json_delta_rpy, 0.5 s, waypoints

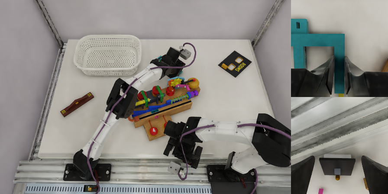R 88 -108 19, -22 8 -97, 41 91 -2, 90. L 507 -102 20, 51 -49 -71, -69 -73 1, 18. Camera -182 46 958, 50 1 -86, 1 -100 -1

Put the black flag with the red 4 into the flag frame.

{"right": {"position": {"x": -3.2, "y": -1.7, "z": -1.9}, "rotation": {"roll": -0.2, "pitch": 0.3, "yaw": -1.0}, "grip": 0.96}, "left": {"position": {"x": -0.9, "y": -1.6, "z": 2.1}, "rotation": {"roll": 0.1, "pitch": -0.3, "yaw": 0.0}, "grip": 0.05}}
